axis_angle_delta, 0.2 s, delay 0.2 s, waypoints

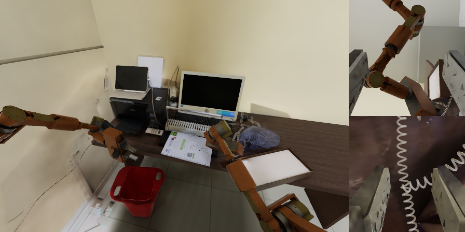R 726 -300 74, 39 -60 -70, -56 -76 34, 22. L 595 178 183, -49 -87 4, -3 -3 -100, 39. Base. Camera 162 0 684, 82 1 -57, 2 -100 1

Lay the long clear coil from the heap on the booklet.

right position: 0.2 -0.4 -0.4; gripper: 2.0
left position: 0.0 0.0 -0.1; rotation: -0.02 0.36 -0.93 0.4; gripper: 3.9
base: 0.0 0.0 0.0
